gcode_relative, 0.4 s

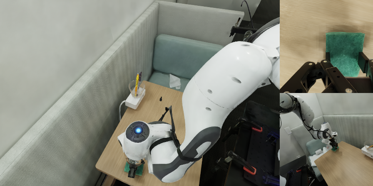R 520 303 32, 1 0 -100, -38 93 0, 51. Camera 410 490 796, 33 -57 -75, -83 -55 5

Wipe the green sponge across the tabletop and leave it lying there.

G91 G1 X-0.1 Y-0.2 Z-11.2 A0.0 B0.0 C0.0 S11.0
